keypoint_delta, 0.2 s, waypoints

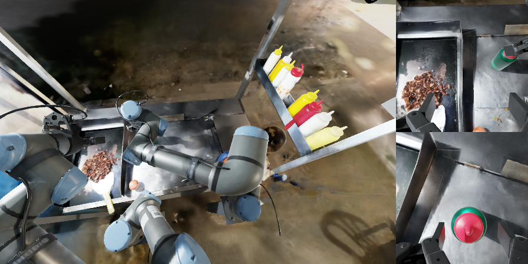R -281 743 421, -17 94 29, 87 0 49, 66. L -408 562 243, -9 87 49, 99 1 15, 88. Camera 982, 7 88 47, 100 -8 0

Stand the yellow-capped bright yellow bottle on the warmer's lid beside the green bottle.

R501486500494500498502501502
